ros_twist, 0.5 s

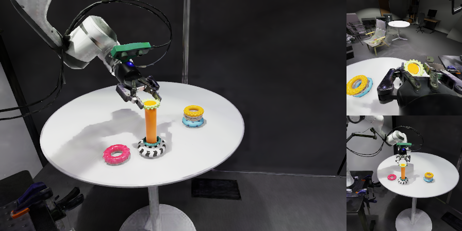R 549 -3 196, 0 -87 -49, -100 -2 3, 66. Camera 184 -486 482, 61 63 -48, 72 -69 0

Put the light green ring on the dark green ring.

twist: {linear: {x: 0.009, y: 0.007, z: -0.184}, angular: {x: 0.01, y: 0.01, z: -0.01}}
gripper: {position: 0.026}
